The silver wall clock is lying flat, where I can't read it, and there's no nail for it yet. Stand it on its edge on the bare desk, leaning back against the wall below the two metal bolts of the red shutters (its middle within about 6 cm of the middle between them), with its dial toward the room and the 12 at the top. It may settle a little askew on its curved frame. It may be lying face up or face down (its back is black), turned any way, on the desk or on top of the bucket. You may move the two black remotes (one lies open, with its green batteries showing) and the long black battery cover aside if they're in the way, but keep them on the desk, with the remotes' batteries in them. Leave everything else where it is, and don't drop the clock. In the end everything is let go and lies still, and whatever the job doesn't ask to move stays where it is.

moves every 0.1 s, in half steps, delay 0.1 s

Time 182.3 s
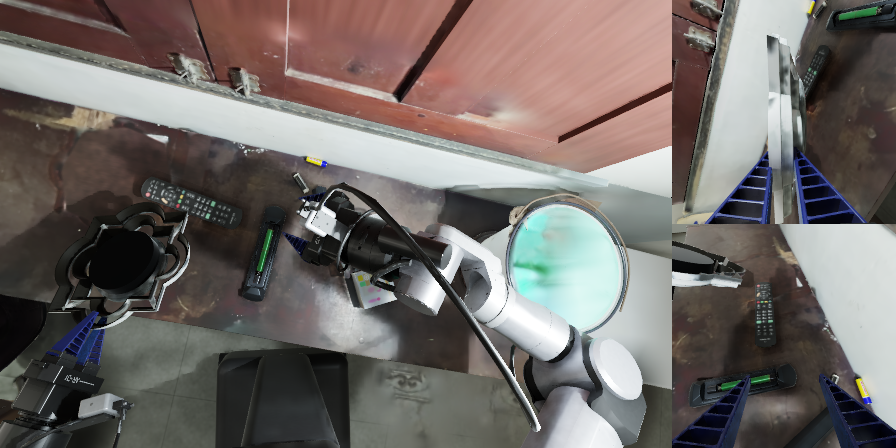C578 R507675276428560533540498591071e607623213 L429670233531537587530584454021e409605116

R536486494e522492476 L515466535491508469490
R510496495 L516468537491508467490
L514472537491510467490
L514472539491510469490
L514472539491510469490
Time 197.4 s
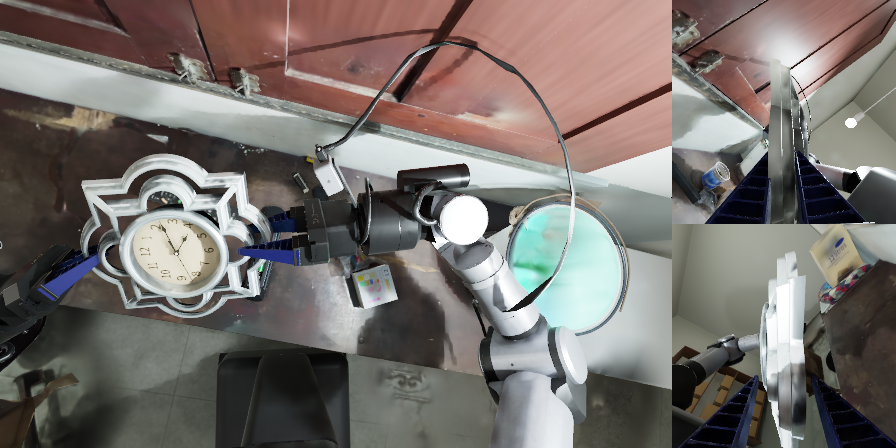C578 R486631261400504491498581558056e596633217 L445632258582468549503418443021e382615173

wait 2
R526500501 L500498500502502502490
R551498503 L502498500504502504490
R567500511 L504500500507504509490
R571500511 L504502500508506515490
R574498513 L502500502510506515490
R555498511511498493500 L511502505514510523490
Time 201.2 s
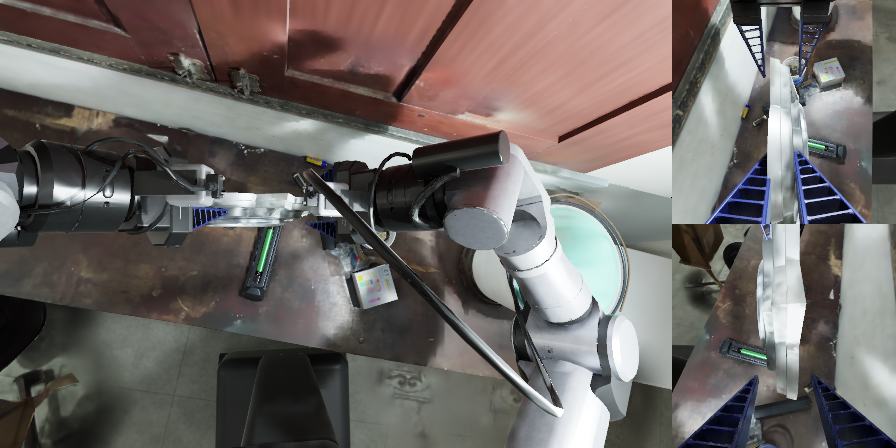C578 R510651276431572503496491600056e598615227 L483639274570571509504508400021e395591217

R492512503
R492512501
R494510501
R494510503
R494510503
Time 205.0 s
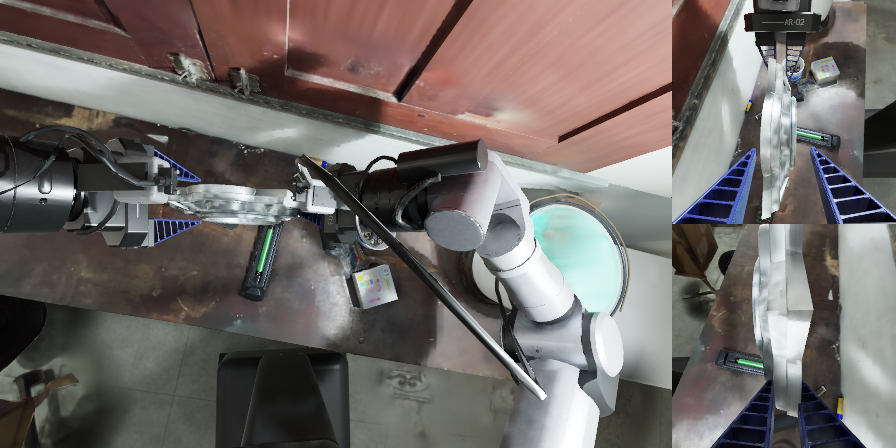C578 R506656277428569505503495600021e596620226 L473629273570571509504509400055e392586212

R476530518491516511490 L441462490
R474536517489516511490 L439468488
R485524508493510507490 L463482492
R483530514494510505490 L461490490
R471542527493514509490 L446490479
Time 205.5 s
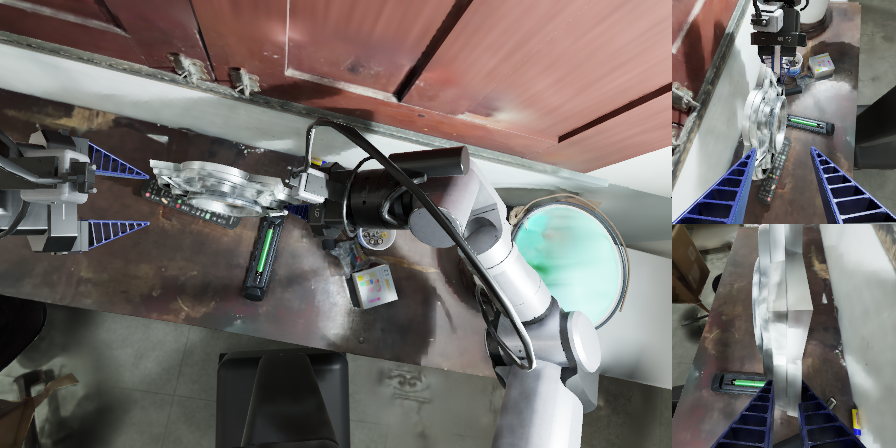C578 R500662281423563510515503599021e593626225 L460620271570571509504509400055e388582205

R470548523489514511490 L440488482e488474463
R475550529489516511490 L469494491e496480480
R474554537489518511490 L492500497
R479550530491514509490 L502502498
R488548537491516509490
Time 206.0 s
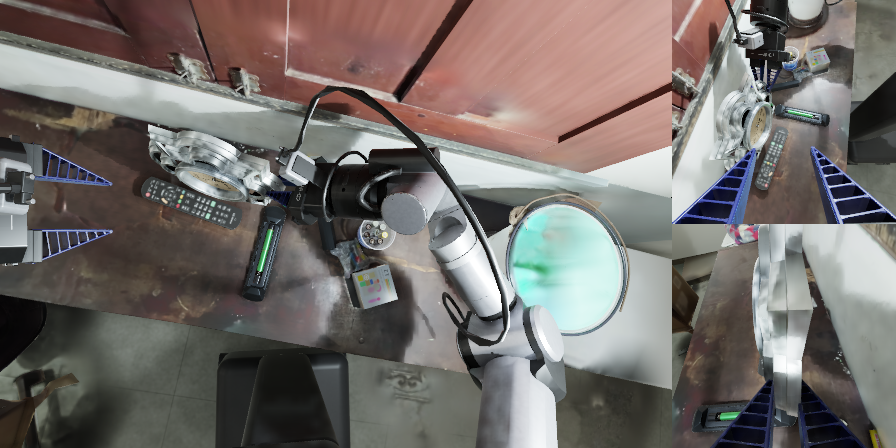C578 R492673289419556516527513595021e585633225 L451618268570571510504509401055e386578200

R494546543489518511490
R498540538489514511490
R503532534494508505490
R505522530
R505514526
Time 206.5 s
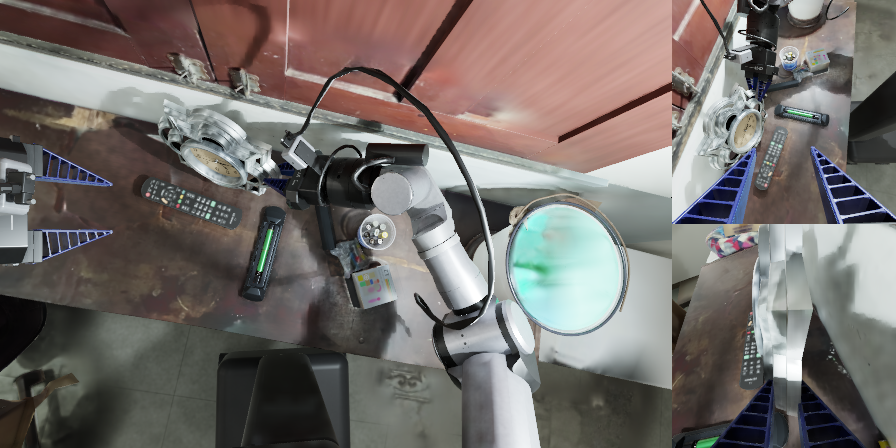C578 R491683298417552520536522591021e577636226 L451619268570571509504509400055e386578200

R502510518
R501510514
R501508512 Le502488498
R503508510 Le502488496
R501508508 L496500502
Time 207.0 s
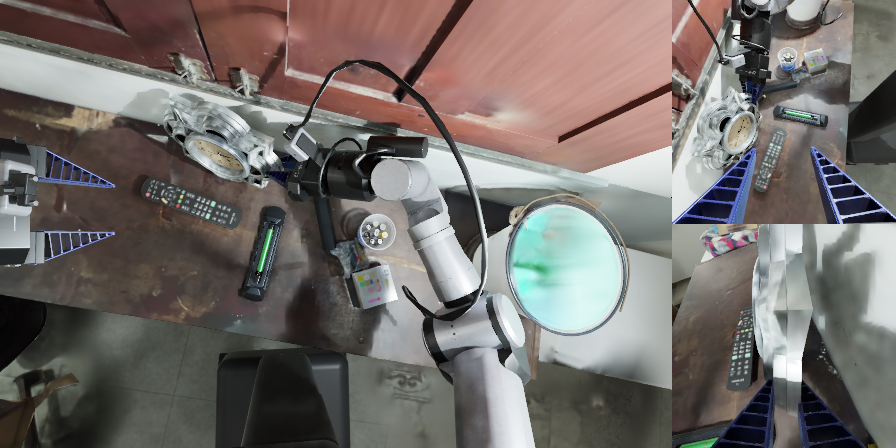C578 R492687302417552521536522591021e573635228 L452619268570571509504508400055e387578200

R499506506
R501506506
R501506506
R500506504
R500506502
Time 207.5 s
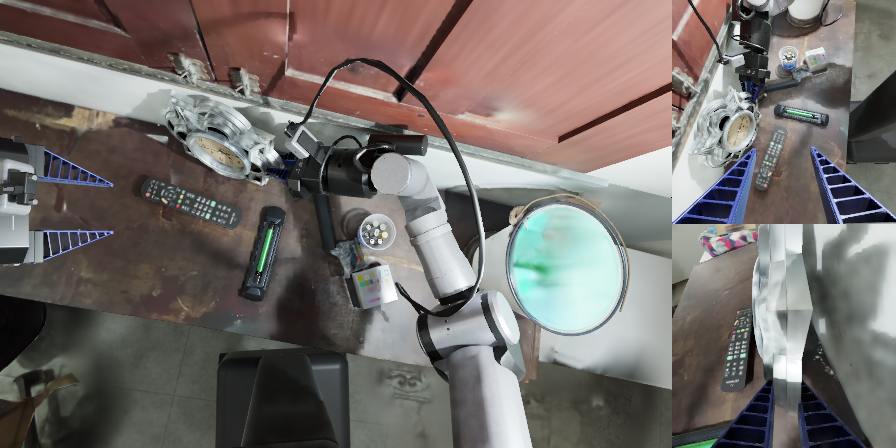C578 R492688304417551521536522591021e570634229 L451619268569571509504509400055e387577200

R502504500
R502504498
R502504498
R502504498
R502504498
R502504498
R502504498
R502504500
R502504500
R502504500
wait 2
R500502502504504498540
R498504504506510495540
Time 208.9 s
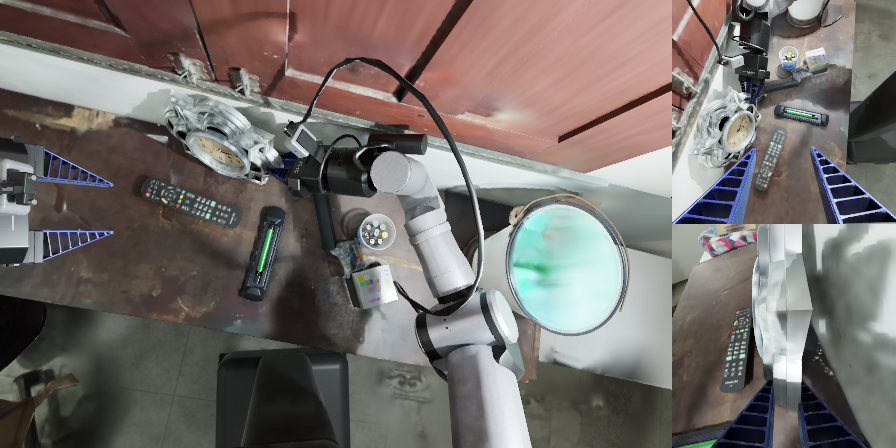C578 R492688305417552522537521591025e570634229 L451619268570571509504509400055e387577200

R493500507508512495540
R489494513510514495522
R491494513508512497508
R493496513508510497500
R501492510506508497500
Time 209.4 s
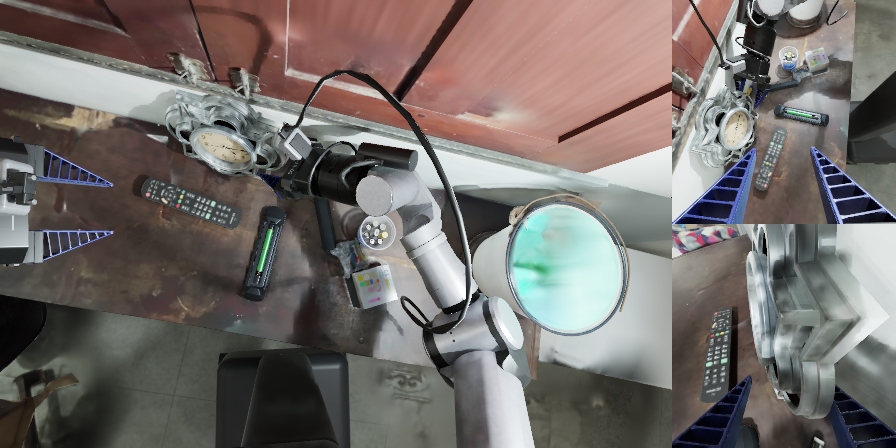C578 R492690308424555535549513586070e574637226 L451619268570571509504509400055e387577200

R506488501
R527476493502504500500
R545466486
R550460477504502500500
R548456475
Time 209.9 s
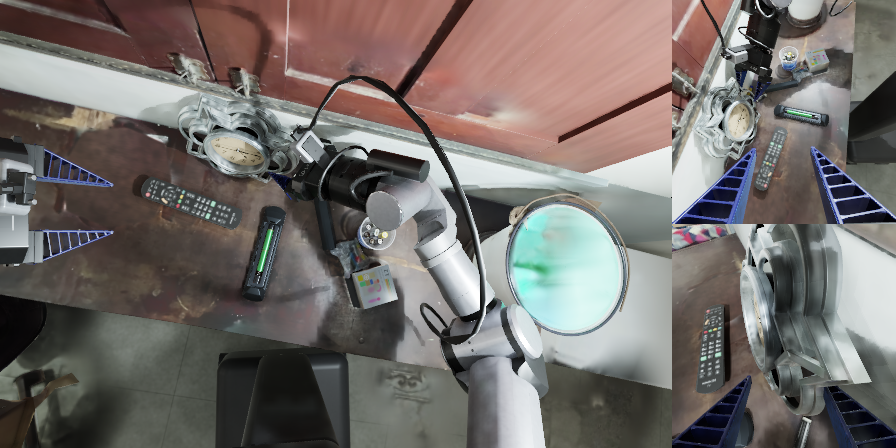C578 R500686306427556539553510584070e582637223 L451619268570571509504509400055e387577200

R526468481
R517470468502502502500
R517468448
R517466446504502502500e542508456
R507476467e519510472
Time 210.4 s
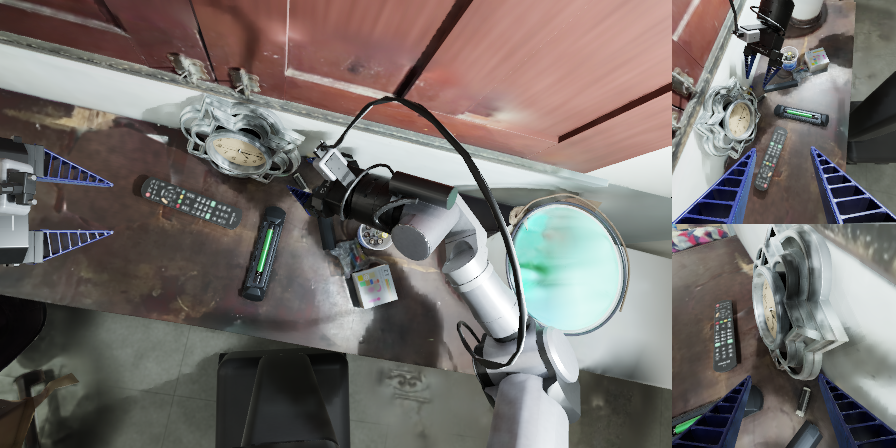C578 R508680297428556542555509583070e594636215 L451619268570571509504509400055e387577200

R499480472
R499482470
R497482468
R497484474
R498486482
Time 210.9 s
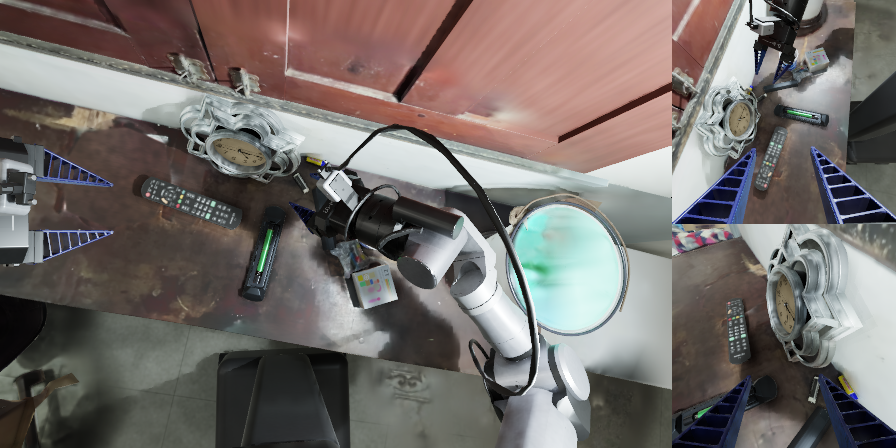C578 R509677289428556542555508583070e599637209 L451619268570571509504509400055e387577200

R498488484
R499488486
R497490488
R497490490
R499490488
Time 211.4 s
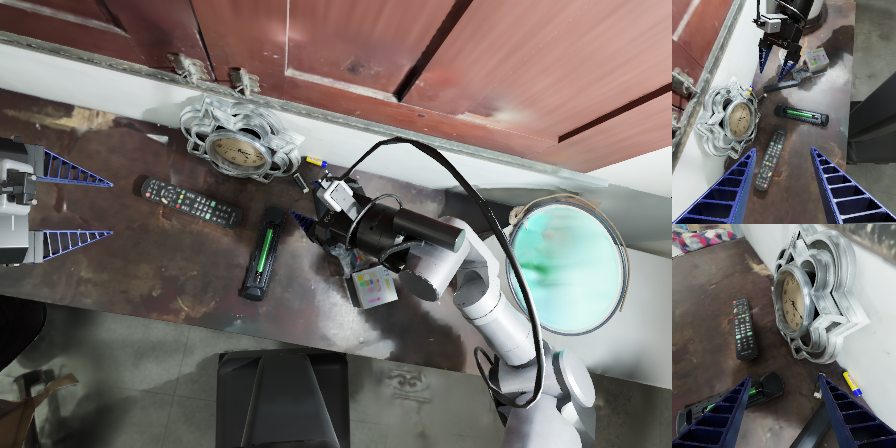C578 R509676285428556542555508583070e601637207 L451619268570571509504509400055e387577200

R499490490
R498492496
R498492500
R498492502
R498492502
R498492500
R498494500
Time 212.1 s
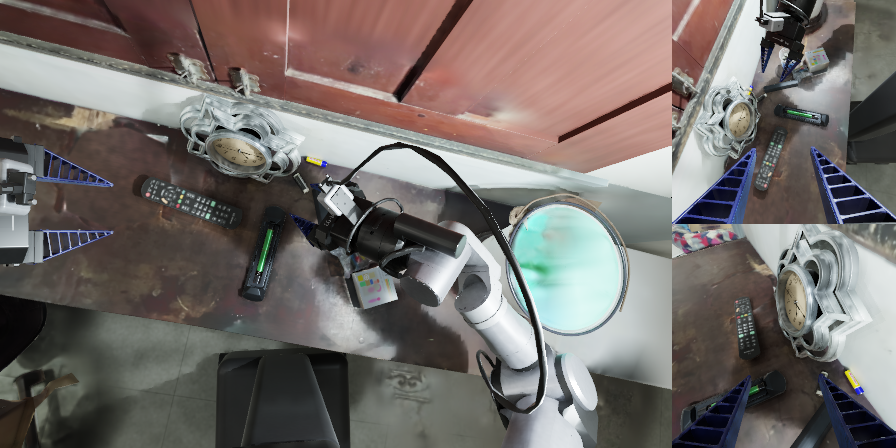C578 R509675284428555542555508583070e602637206 L451619268570571509504509400055e387577200

hold
hold
hold
hold
hold
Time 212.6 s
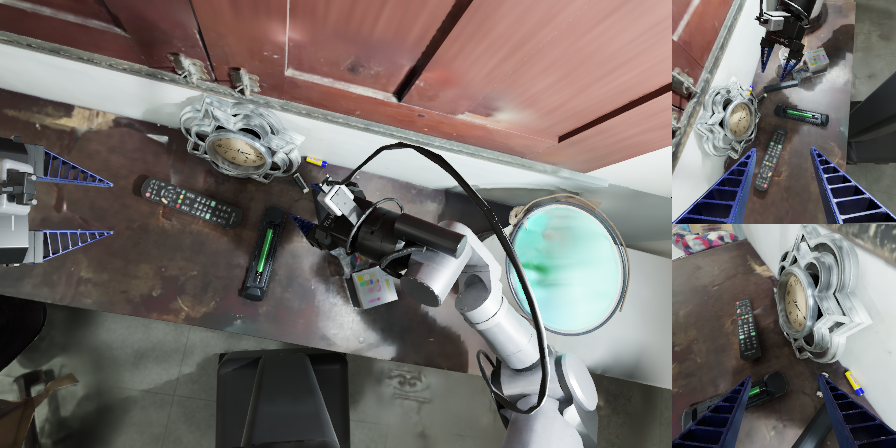C578 R509674284428555542555508583070e602637206 L451619268570571509504509400055e387577200

hold
hold
hold
hold
hold
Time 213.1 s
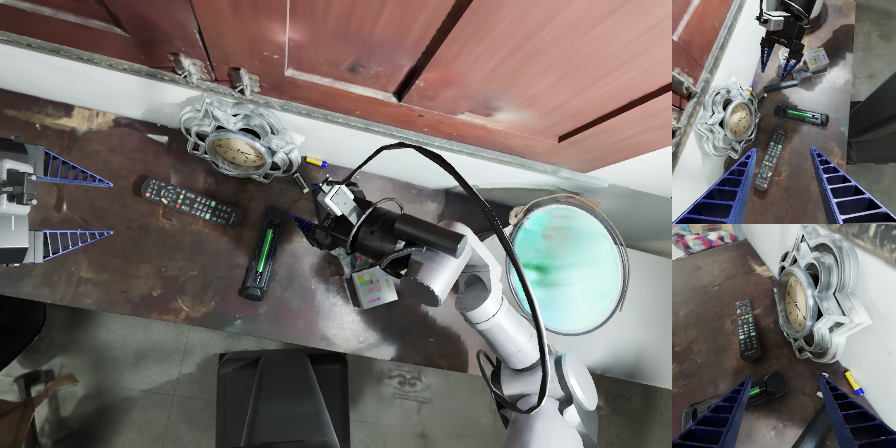C578 R509674284428555542555508583070e602637206 L451619268570571509504509400055e387577200

hold
hold
hold
hold
hold
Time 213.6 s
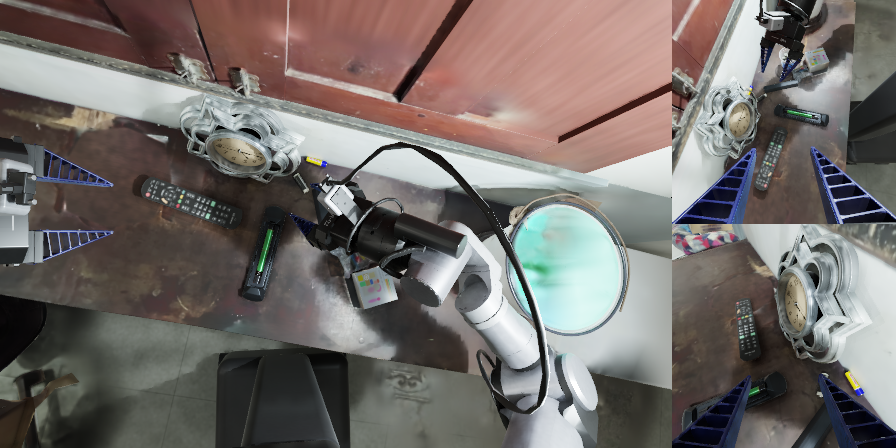C578 R509674284428555542555508583070e602637206 L451619268570571509504509400055e387577200

done
